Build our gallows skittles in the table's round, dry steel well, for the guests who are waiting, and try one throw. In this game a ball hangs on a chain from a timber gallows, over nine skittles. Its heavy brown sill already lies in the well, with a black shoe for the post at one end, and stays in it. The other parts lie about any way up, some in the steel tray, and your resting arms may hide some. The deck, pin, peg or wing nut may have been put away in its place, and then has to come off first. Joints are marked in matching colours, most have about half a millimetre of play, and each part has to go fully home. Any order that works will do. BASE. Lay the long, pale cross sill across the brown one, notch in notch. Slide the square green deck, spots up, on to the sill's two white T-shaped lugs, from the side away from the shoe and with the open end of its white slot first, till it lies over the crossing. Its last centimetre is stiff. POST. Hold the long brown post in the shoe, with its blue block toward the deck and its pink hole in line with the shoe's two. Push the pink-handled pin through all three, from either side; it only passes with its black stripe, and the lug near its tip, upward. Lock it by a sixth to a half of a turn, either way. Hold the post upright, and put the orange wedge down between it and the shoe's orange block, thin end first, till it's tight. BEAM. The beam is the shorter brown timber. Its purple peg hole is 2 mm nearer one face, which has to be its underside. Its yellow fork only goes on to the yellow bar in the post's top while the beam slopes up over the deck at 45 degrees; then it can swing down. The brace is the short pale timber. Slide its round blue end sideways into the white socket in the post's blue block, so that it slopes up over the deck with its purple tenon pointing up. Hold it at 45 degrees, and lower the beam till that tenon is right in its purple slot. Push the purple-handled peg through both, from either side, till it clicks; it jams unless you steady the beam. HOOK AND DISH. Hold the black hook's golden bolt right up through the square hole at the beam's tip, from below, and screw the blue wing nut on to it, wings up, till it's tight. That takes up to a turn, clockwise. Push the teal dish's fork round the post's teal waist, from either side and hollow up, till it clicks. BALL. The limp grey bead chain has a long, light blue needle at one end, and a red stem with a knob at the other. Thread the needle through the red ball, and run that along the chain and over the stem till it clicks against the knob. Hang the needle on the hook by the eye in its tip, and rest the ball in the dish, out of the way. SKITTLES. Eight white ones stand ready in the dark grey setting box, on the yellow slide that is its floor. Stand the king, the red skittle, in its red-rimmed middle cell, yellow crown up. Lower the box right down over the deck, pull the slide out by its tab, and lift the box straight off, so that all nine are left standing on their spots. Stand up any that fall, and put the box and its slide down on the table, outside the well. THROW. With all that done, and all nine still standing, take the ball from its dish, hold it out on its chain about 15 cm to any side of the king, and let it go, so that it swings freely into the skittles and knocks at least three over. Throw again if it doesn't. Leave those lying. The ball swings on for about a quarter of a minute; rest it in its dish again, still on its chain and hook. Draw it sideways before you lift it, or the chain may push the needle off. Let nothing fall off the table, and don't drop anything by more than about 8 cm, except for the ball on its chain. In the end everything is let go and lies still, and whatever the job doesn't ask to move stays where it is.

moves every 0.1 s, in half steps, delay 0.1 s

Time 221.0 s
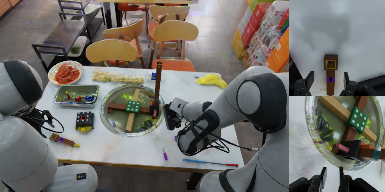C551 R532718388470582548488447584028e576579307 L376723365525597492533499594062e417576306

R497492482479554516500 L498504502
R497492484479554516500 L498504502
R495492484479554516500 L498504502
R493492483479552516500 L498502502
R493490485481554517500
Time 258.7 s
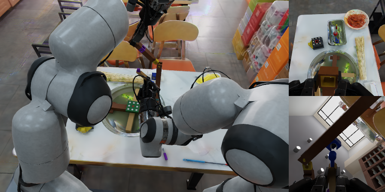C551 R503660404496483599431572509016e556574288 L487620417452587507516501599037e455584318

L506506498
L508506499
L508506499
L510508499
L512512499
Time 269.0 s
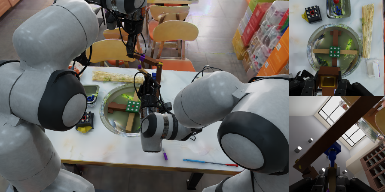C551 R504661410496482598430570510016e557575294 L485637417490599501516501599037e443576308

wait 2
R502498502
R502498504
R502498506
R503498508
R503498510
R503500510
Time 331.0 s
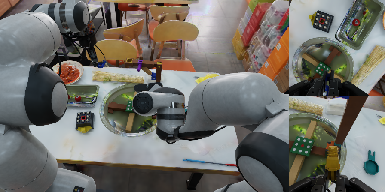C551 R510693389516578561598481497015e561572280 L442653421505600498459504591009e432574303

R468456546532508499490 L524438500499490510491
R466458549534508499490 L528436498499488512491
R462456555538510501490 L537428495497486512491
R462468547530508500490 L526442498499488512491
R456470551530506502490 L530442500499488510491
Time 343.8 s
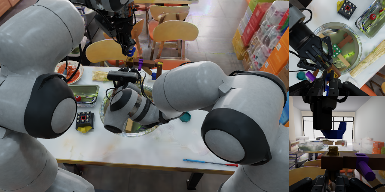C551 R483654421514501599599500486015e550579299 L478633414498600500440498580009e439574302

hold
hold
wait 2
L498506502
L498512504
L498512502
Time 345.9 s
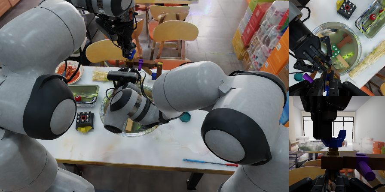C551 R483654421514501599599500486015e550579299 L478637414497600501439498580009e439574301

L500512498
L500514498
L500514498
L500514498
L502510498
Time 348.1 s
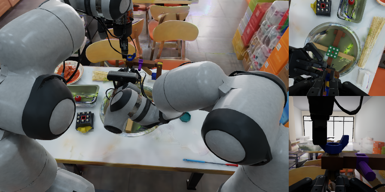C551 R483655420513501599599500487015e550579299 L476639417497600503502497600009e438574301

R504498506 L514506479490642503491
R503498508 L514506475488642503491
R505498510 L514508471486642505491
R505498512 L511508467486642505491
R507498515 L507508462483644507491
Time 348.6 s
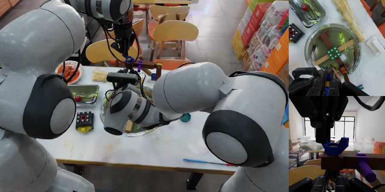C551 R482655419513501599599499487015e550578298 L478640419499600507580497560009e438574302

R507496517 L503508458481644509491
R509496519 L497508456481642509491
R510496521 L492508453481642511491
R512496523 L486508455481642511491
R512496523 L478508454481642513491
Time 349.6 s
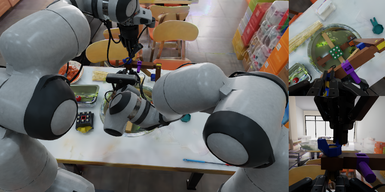C551 R482655418512501599599499488015e550578298 L485640418501600507565505424009e439574302

R512496523 L446506468483548509491
R514496523 L446506472485548509491
R514496523 L444504474485548509491
R514496523 L442504475485550509491
R512496523 L442504477487550509491
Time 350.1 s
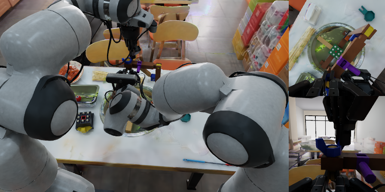C551 R482655418512502599599499488015e550578298 L486641417501600506539505408009e439574302

R512496521 L440504477487550509491
R513496519 L437504479487548509491
R513496519 L437504479487548509491
R513496517 L437504481487548511491
R513496515 L435504481489550511491
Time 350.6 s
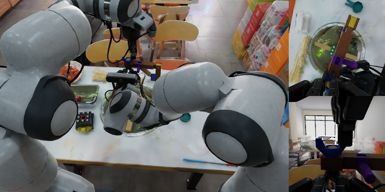C551 R482655419512502599599499488015e550578298 L486641416501600505510505401009e440574302

R513494515 L435504483489550509491
R513494513 L435502485489550509491
R511494513 L433502485489550509490
R511494511 L433502487489550509490
R511494511 L433502487491550509490
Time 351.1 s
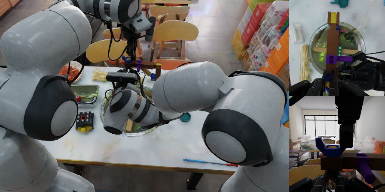C551 R482655420512502599599499488015e550579299 L486641415501600504480504402010e440574302

R511494509 L433502489491550509490
R511494509 L433502491491550509490
R511494509 L434500493491550509490
R511494509 L434500495493552508490
R511494507 L500500500500500500490
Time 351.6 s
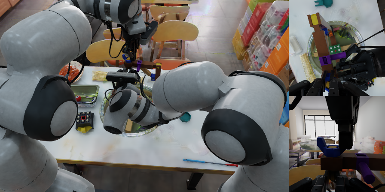C551 R482655420512502599599500488015e550579299 L486641414500600502451502413010e440574302

R511494507 L500500500500500500490
R511494507
R510494505
R508496505 L494502498
R508496505 L494502498
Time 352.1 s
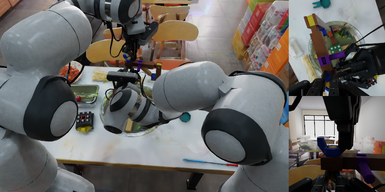C551 R482655420513502599599500487015e550579299 L487641415501600503452503412010e440574302

R508496505 L494502498498512502490
R508496505 L494502498498524502490
R508496505 L494502498498538502490
R508496505 L494502498498546502490
R506496504 L494502498498550502490
R506496502 L494502498498552502490
R506496502 L494502498498552502490
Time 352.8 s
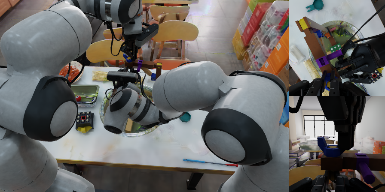C551 R483655421513502599599500487015e550579299 L487641415501600503435503424012e440574302

R506496502 L494502498498552502490
R506496502 L494502498498554502490
R506496502 L494502498498554502490
R506496502 L494504498498554502490
R506496502 L494504498498552502490
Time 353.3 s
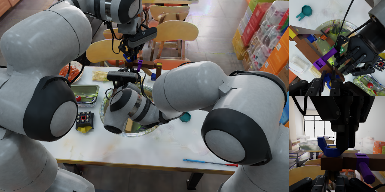C551 R483655421513502599599500487015e550579299 L487641415500600503415502448015e440574301

R506496502 L494504498498552502490
R506496502 L494504498498552502490
R506496502 L496504498498552502490
R504496502 L496504498498552502490
R504496502 L496504498498552500490
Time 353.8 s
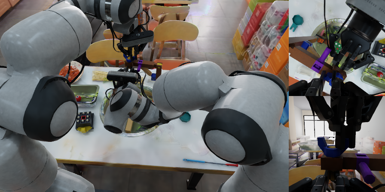C551 R483655421513502599599500487015e550579299 L487641415500600503404501471017e440574301

R504496502 L496504498498552500490
R504496502 L496504498498552500490
R504496502 L496506498498550500490
R504496502 L496506498498536500490
R504496502 L496506498498524500490
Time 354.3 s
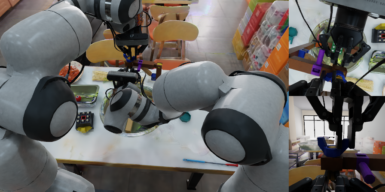C551 R483655421513502599599500487015e550579299 L487641415500600504400500498017e440574301

R504496502 L496506498498514498490
R504496502 L496506498498510498490
R504496502 L496506498498508498490
R504496502 L496506498498506498490
R504496502 L496506498498506498490
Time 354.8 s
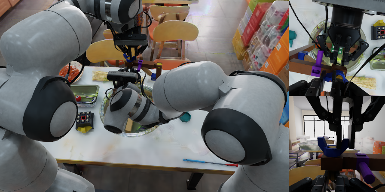C551 R483655421513502599599500487015e550579299 L487641415500600504400500502017e440574301

R504496502 L496506498498506498490
R504496502 L496502498498502500540
R504496502 L494500498498500500540
R504496502 L494500498498454500540
L494500498498410498540
L494500500498372496536
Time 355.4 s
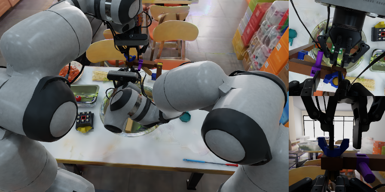C551 R483654421514501599599500486015e550579299 L487641415500600503401500485051e440574301

L494498500500358496525
R498502498 L494492504500352496513
R496502496 L494488506502350496500
R496502496 L496486506502348496500
R496502496 L494484506502348496500
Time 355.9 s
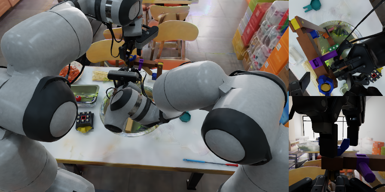C551 R484654421514501599599500486015e550579299 L487643414500600502462502407075e440574301

R496502496 L494484506500348496500
R496502496 L494484504500348498500
R496502496 L494484504500346498500
R496502496 L494484504500346498500
R496502496 L496484506500346496500
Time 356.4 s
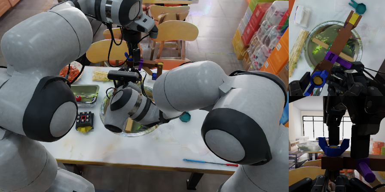C551 R484654421514501599599500486015e550579299 L487643414500600503547503412075e440574301

R498502498 L496484504500346496500
L492484499498344496500
R506500506 L489484493494344496500
R509500513 L485486483492388497500
R509500515 L484486473488432501500
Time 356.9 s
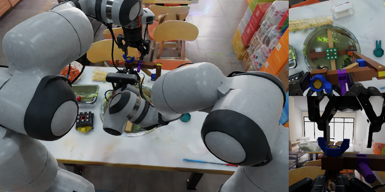C551 R482654419513500599599499487015e549579299 L488643419502600509599500484075e440574302

R511500519 L485488463486466503500
R510500521 L487490459486480505500
R510500521 L487490457486486505500
R510500521 L487490457486488505500
R510500521 L488490455486488505500
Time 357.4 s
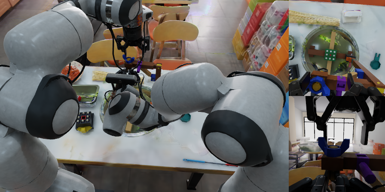C551 R482654418513499599599498487015e549579298 L488642420502600509600499494075e440574303

R510500521 L488490455486490505500
R510500521 L487490459486506505500
R510500521 L487490461485522507500
R510500521 L487492463487538509500
R510500521 L486492469489548509500
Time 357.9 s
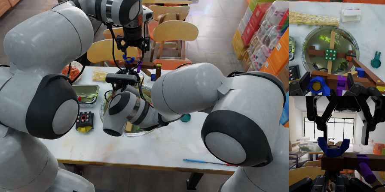C551 R482654418513499599599499487015e549579298 L488643419501600508598500483075e440574303

R510500521 L486492475491552509500
R509500519 L483492483493554508500
R507500517 L481492486495554508500
R505500512 L481492490495554508500
R503502508 L479492492497554508500
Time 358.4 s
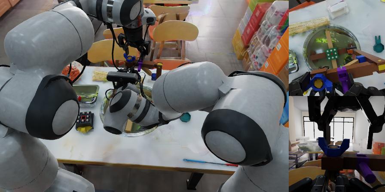C551 R483654421514501599599500486015e550579299 L488643418501600507587503450075e440574303

R502502504 L478492496497556508500
L480492500499556508500
L484490505500556506500
R498504498 L485486507502556506500
R498504498 L487486511502556504500
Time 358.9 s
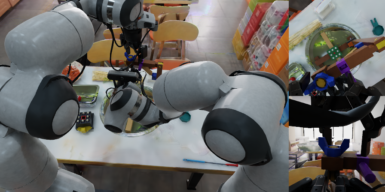C551 R484654421514501599599500486015e550579299 L487644417500600506567505426075e440574303

R498504498 L489486513504556504500
R498504498 L489486515504556502500
R498504498 L491488517504556502500
R498504498 L491488517506558502500
R498504498 L491488517506558502500
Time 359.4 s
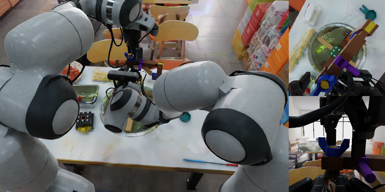C551 R484654421514501599599500486015e550579299 L486644418500600507536506407075e440574303

R498504498 L493488517504556502500
R498504498 L491486513504540502460
R498504498 L493484513504524500460
R498504498 L493484511502512498460
R498504498 L493486511502506498460
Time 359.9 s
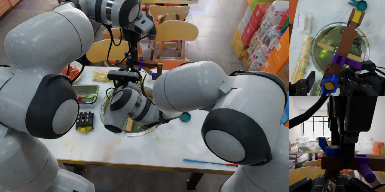C551 R484654421514501599599500486015e550579299 L486644419501600507514507401044e440574303

R498502498 L493486515504504498460
R496504496 L491488517504504498461
R496504496 L491488517504502498461
R496504496 L491488517504502498461
R496502496 L491488517
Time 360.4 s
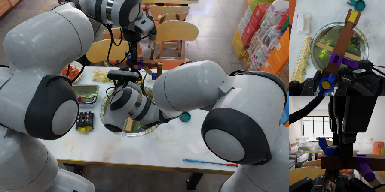C551 R484654422514501599599500486015e550579299 L486644418500600507513507401038e440574302

R496502496 L491488517
R496502496 L491488517
R496502496 L491488517
R496502496 L491488517
R496502496 L491488517
R496502496 L491488517
R498502496 L493488517
R498502496 L493488517
R498502496 L493488517
R498502496 L493488517
R498502496 L493488517
R498502496 L493492513502500498538
R498502496 L493494508502500500538
R498502496 L496498504500500500538
L496502496498500502530
R504500502 L499502492496500502518
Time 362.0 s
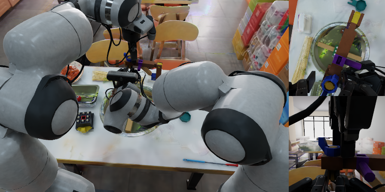C551 R483654420513501599599500487015e550579299 L486644419501600508514508401069e440574302

R506500506 L501500492498500502506
R506500506 L500498494
R506500506 L500496494
R506500506 L500496496
R506500506 L502496496
R506500504 L502496496
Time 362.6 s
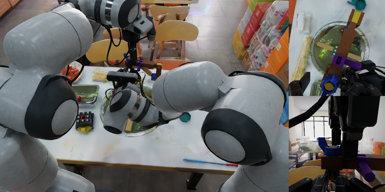C551 R483654421514501599599500486015e550579299 L486645419500600507514507401076e440574302

R504500504 L502496496
L500496496
L500496496
L500496496
L500496498
